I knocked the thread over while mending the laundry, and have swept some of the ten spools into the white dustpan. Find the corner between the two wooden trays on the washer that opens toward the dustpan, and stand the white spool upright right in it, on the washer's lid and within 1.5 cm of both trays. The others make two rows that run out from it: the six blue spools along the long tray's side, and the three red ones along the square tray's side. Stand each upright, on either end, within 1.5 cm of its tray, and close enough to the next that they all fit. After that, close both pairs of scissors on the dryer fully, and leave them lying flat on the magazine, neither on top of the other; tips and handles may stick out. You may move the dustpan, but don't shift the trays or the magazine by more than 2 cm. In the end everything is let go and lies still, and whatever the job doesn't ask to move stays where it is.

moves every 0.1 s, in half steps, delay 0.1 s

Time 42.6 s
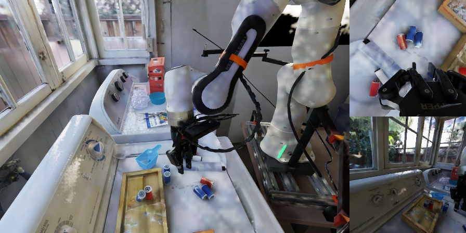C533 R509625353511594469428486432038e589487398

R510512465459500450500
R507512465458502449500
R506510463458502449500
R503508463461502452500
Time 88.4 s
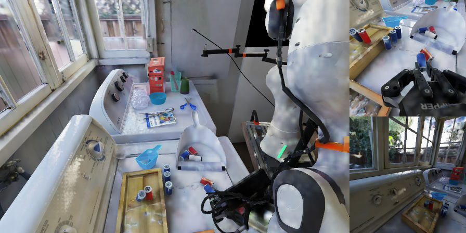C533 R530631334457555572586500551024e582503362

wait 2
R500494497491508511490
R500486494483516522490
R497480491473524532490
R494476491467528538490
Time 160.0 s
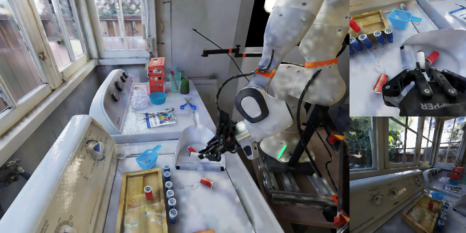C533 R525631377430570518525500597020e606482398

R500502506
R499504501
hold
hold
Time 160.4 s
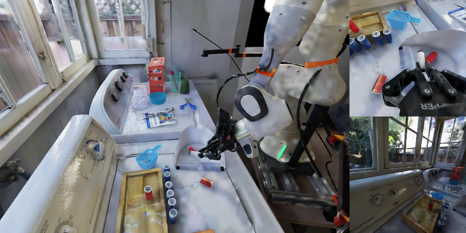C533 R525630378431570518525500597020e607482399

hold
hold
hold
hold
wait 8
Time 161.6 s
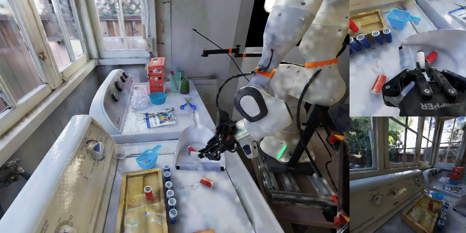C533 R525631378431570518525500597020e607482398

hold
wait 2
R503472494496504501490
R504446490491508503490
R504430482482520504490
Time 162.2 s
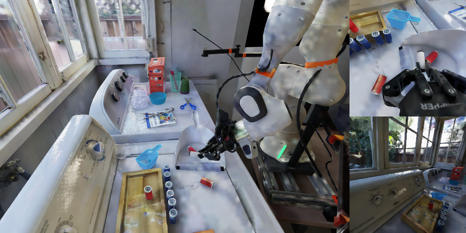C533 R525631378431570519527500596020e607482399

R504418476473526507490
R504420473469532508490
R507428473467534510490
R512440472466536508490
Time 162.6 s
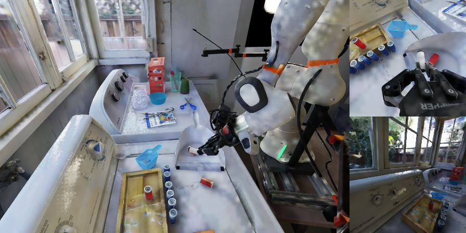C533 R523622374433571519541514590020e616481402

R512448469466538508490
R510454468465540510490
R507458465465542510490
R503460463463542511490
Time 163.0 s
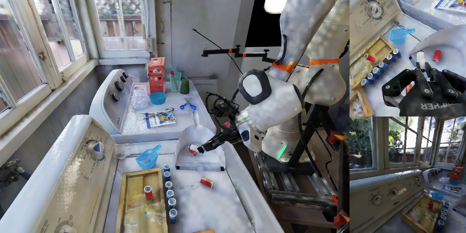C533 R524615369435573520557530577020e622481405

R498462463465542512490
R495464466467544512490
R495466466469544514490
R492468466470546512490
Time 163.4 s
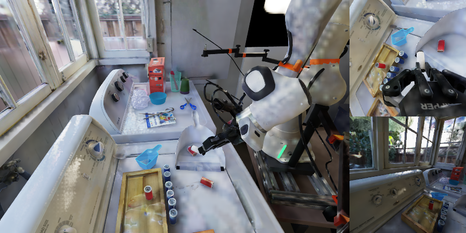C533 R523611363436574520569545556019e624481406

R492470463470546512490
R490474465470546512490
R489480463470546512490
R489486463470546512490
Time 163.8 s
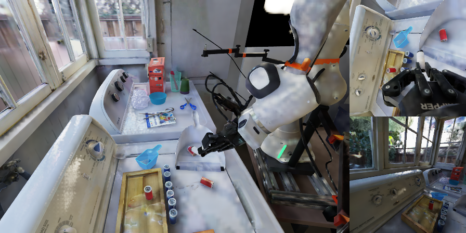C533 R522606357437575520576556531019e624481405

R489490463472546511490
R489492460472548511490
R488492459472548511490
R488494459473548512490
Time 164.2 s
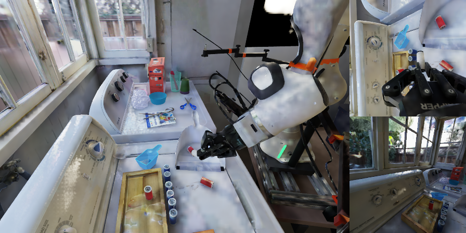C533 R520604351437575522577564503019e622481402

R486496460473546512490
R486498460473546512490
R486500460473548512490
R486500460473548512490
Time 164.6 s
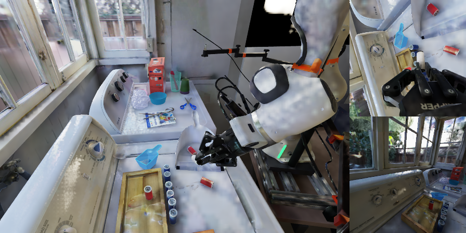C533 R518603344438575523571566476019e618481399

R486502457473548512490
R486502457473548512490
R486504460473548512490
R486506460474546514490
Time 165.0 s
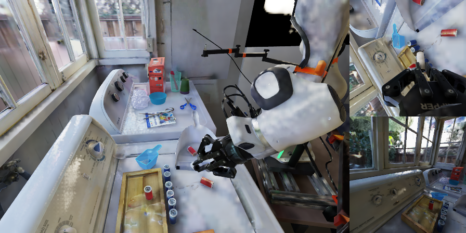C533 R515603337438575525558564450019e613482395

R486506460474546514490
R486508460474548514490
R486510460474548514490
R486512460474548514490
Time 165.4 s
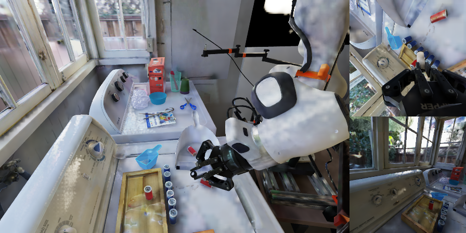C533 R513603331439575526540558429019e608483391

R486514460473548515490
R488516462474548517490
R488516462474546517490
R488518462474546517490
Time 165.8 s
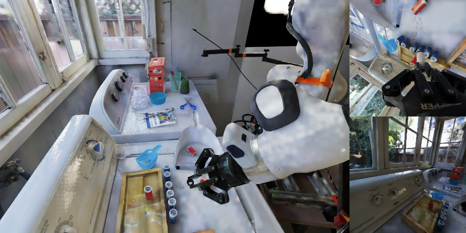C533 R510605325439574528518547414019e602485386

R485518462474546517490
R483520463476546518490
R482522464476546518490
R482526464476546518490
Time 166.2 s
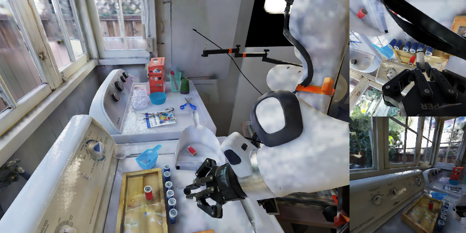C533 R508607319440574530495534406020e597488381

R482530464477546520490
R482534467476544521490
R480536469476544521490
R478542472477544522490
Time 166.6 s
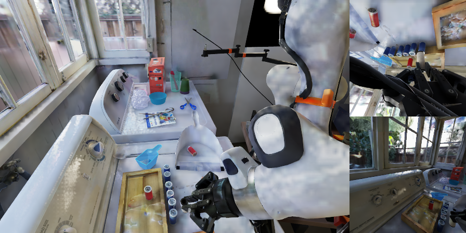C533 R506612313441574532471517406020e591491376

R476546476477544522490
R476550481484532518490
R479550487491522514490
R480544494498512510490
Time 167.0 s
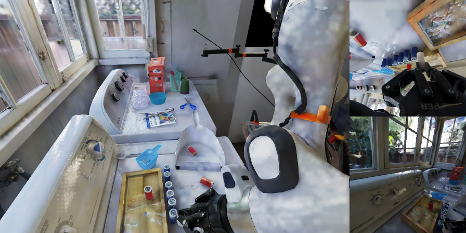C533 R504619309441573534452502412020e585496370

R484528498503508509490
R484518501504504507490
R484512501506502506490
R484508504504502504490
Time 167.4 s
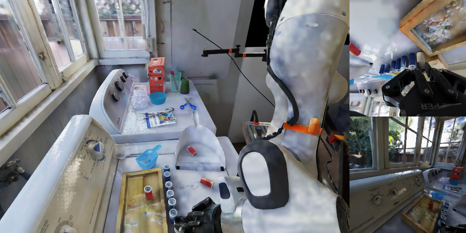C533 R502625308441573535449500414020e582500367

R487506504504502504490
R487506504504502504490
R489508503504500504490
R489508503504500504490
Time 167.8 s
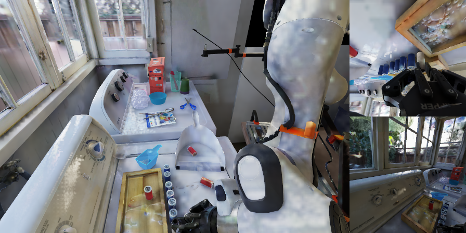C533 R500626308441573535449499414020e581501366

R491508503
R491508503
R493504501
R496502501
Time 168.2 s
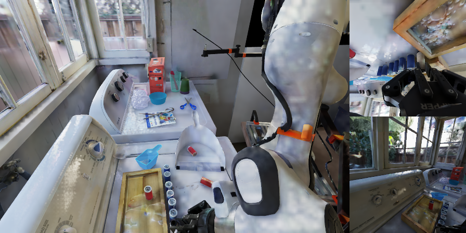C533 R499628308441572535448499414020e580502365

R496498501
R497498503
R497498503
R499498504
hold
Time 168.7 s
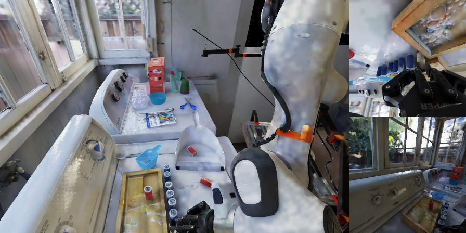C533 R498628308440572535449499414020e579503365

hold
hold
hold
hold
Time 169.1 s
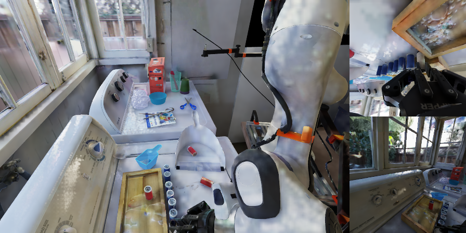C533 R498628309440571536449500414020e580503365

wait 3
R500502500
R499504499
R500504500
R500504500
R500504500501500499514
hold
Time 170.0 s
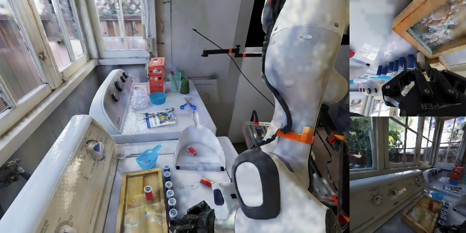C533 R498628309439571536449500414020e580503364

hold
R501502499500500500496
R501502499500500500489
R501500499500500500491
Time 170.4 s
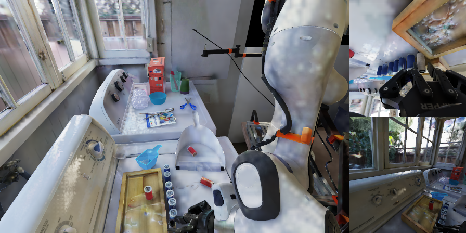C533 R498628309440571537448500414027e579503364

hold
hold
hold
hold
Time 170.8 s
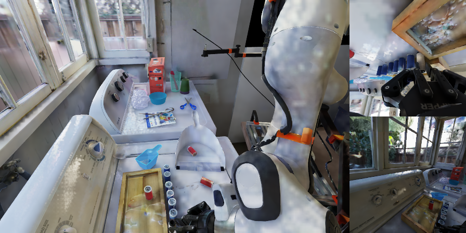C533 R498628309439571537449500414023e579503364

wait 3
R501496499
R503494497
R506486497
R510480496
R516468493
R523456492
R515430513496492487521
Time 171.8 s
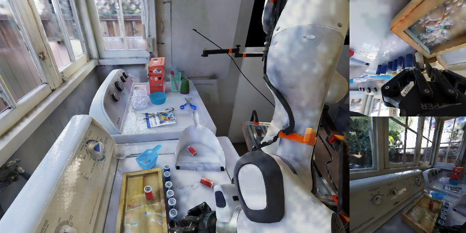C533 R499627307439570536449500414023e580503365

R505410537495484477521
R487414566492478472519
R474426585489474472510
R475448586489476474500
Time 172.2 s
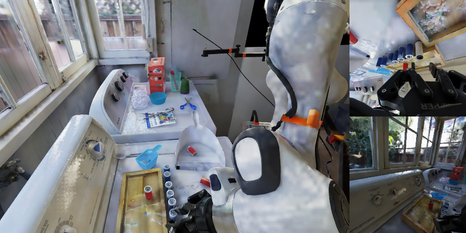C533 R496617310443575532453502412043e583497370

R477470585490478476500
R481484572490478479500
R482490562490480482500
R487492549490482484500
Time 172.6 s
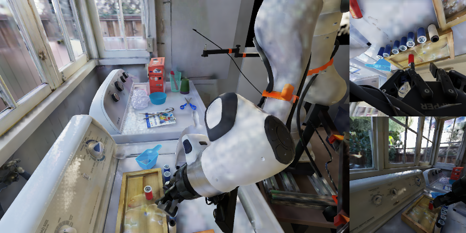C533 R489612321448582525462503408044e586492380

R491496540492484486500
R494500528492484489500
R497504523493486490500
R498504518492488491500
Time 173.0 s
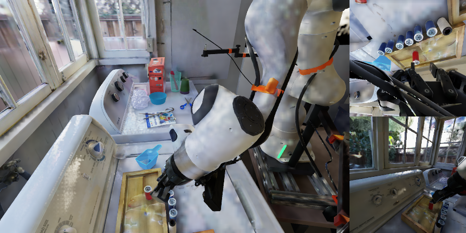C533 R485613327452585520467503406044e585491384

R500504514493490493500
R498504513493490493500
R498504513493490493500
R496506513493490493500
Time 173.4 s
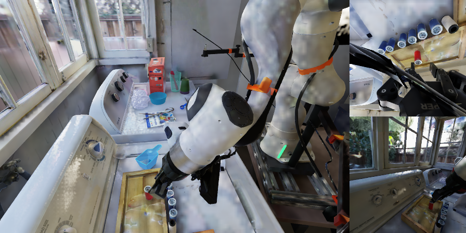C533 R484614329453587517470503405044e585491385

R498506510493492493500
R501504507494494494500
R504504501494494497500
R506502497494494497500
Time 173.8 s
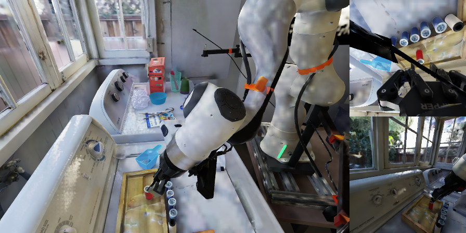C533 R483614331454587516472503404044e584491385

R506502497494496497500
R504502499494496497500
R504502501494496497500
R503500503
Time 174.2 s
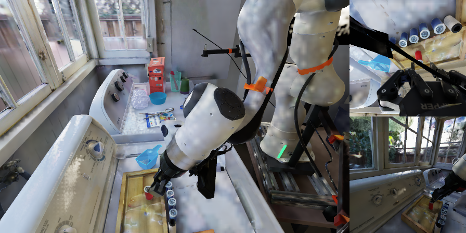C533 R483615331455588514473502404044e584491386

R503498503
R504496501
R504494499
R504494499
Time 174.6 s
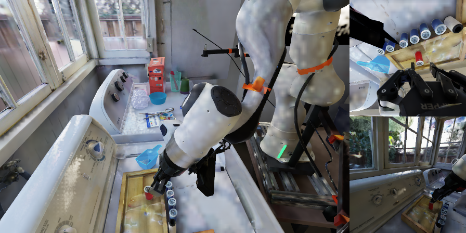C533 R483615331455589512474500403044e584491386

R504494499
R504494501
R504496501
hold
hold
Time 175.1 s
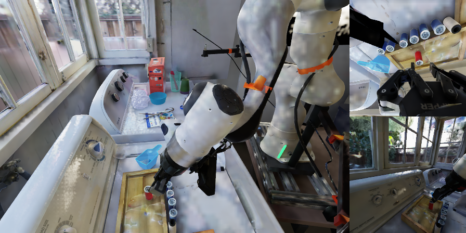C533 R484614331455589512475500403044e584491386

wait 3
R486524503
R477544505
R476546504
R469550503
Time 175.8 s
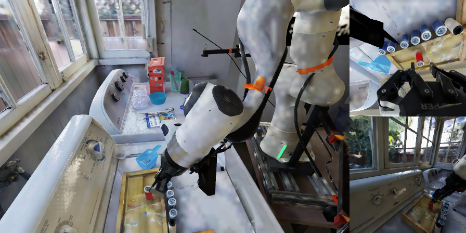C533 R484616332456589513475501403044e584491386

R463546497
R463540494
R465536493
R469530491
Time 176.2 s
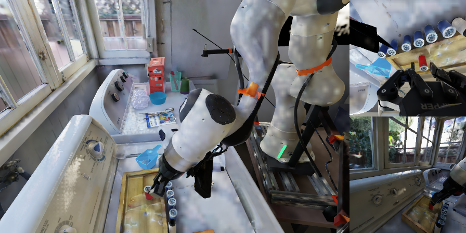C533 R482621333457589513475502403044e581493385

R470526490
R473520490
R476516490
R477514491
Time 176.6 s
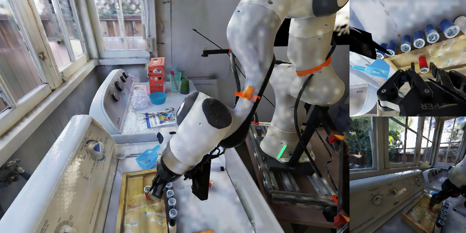C533 R481623333457589513475502403044e579495385

R477512491
R482512493
R487510493
R494506494501500501460
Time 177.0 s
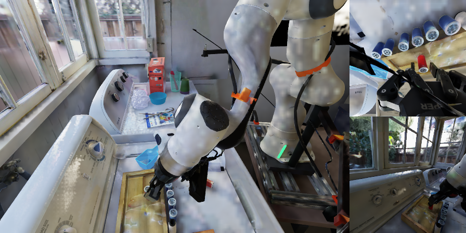C533 R479624333456589513474501403044e577496384

R499500496501500501460
R501496499503500500460
R503494500503500500468
R503496503501502499477
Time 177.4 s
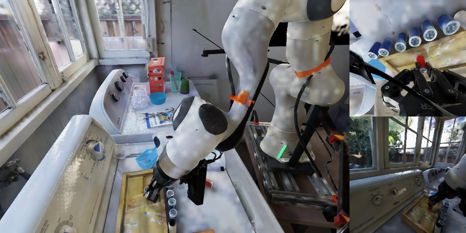C533 R478625332455589512475500403023e576497384

R503496506501502499477
R504498507501502499477
R504498507
R504498504
R504498504
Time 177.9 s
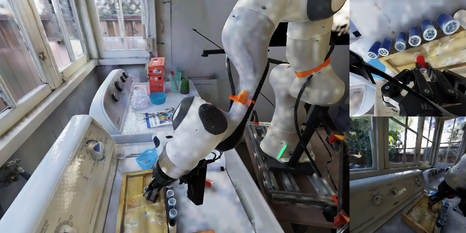C533 R478625332455588512474501403023e576497384

R504496504
R507474501
R510452499
R510454499
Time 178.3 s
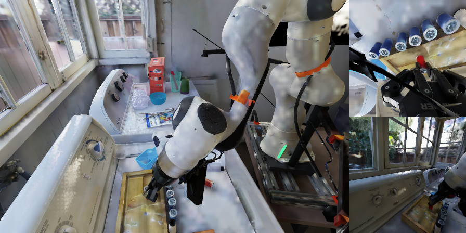C533 R478624332456589513473501404023e576496384

R511466500
R513484504
R513496507
R511502506
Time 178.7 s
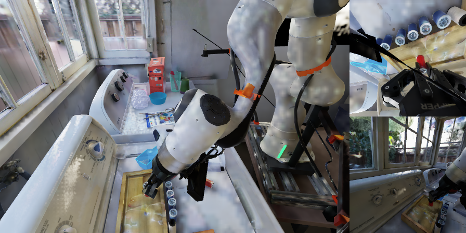C533 R478619331455588513473500404023e579495384

R510500504
R507498504
R506496503
R503496503
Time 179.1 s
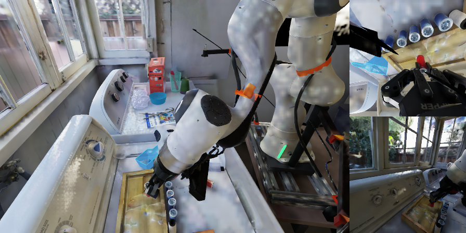C533 R479620332456589513474501404023e579494385

hold
hold
hold
hold
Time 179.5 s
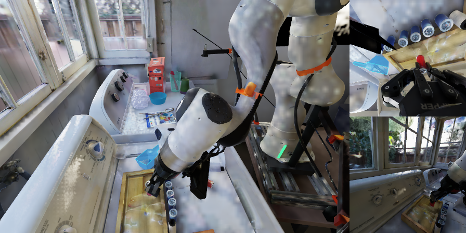C533 R480619332456589513474501403023e580494385

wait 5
R511476492
R524452485500498500490
R547442474
R565442469501496501490
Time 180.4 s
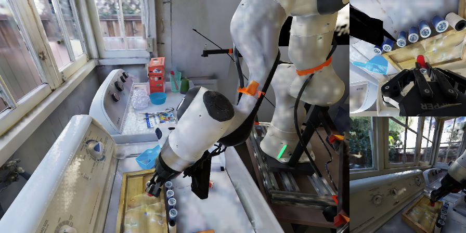C533 R481617330456589512474500403023e582493385

R581458468
R589474465501496501490
R588492464
R584506463501500501490
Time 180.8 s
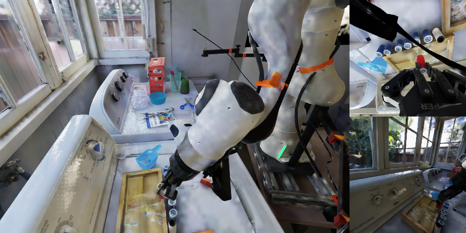C533 R491611323456589510478500402023e589489386

R580518461
R572526460500500503490
R561538460
R548546464500500506490
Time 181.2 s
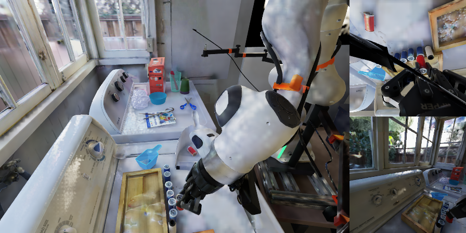C533 R504614317457590510480501402023e592488385

R527540473
R509546477
R493548482
R486548480499500504490
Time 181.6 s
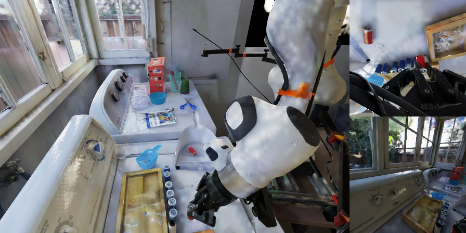C533 R510620314456589510481501402023e591489383

R479544479
R472536477
R469530477
R472522477
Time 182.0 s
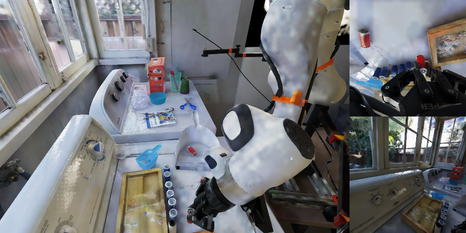C533 R510625314456589511482503402023e588491381

R475522477496502504490
R475522477496502504490
R476520479496502504490
R476520479
